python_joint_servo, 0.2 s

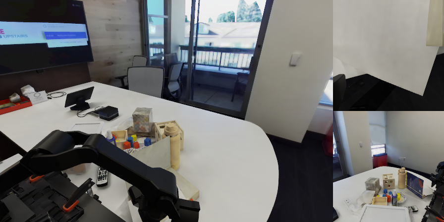R joints -61 148 107 -66 -22 -38, 251 -320 100, 20 42 -89, -39 -80 -46, 77. Camera 6 -543 644, 78 45 -43, 49 -87 -1
arm.servo_j([-1.064, 2.580, 1.871, -1.156, -0.391, -0.670])
arm.gripper.move(0.077)

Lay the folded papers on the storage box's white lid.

arm.servo_j([-1.067, 2.581, 1.870, -1.152, -0.391, -0.670])
